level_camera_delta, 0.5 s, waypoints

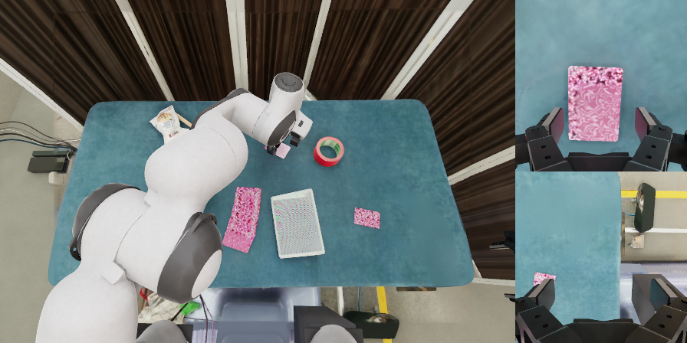R 506 542 -15, 1 100 -2, -2 -2 -100, 85. L 75 801 405, 0 100 0, -49 0 -87, 64. Camera 846, 0 94 35, 100 0 0

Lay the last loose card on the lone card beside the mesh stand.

R500500500 L502532504500505500500
